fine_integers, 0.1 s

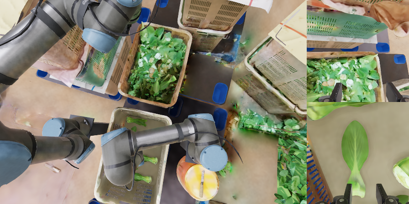R -55 137 259, 0 0 -100, -29 -96 0, 38. L 522 71 1025, 45 29 -84, 89 -19 41, 65. Camera 99 -133 1533, 17 8 -98, 16 -99 -6
-5490,13671,25915,-31059,4551,26,3781,52184,7138,102468,22125,19419,8468,6518

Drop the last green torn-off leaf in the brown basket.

-5368,14116,24434,-31058,4555,27,3806,52196,7111,102473,22138,19409,8463,6555
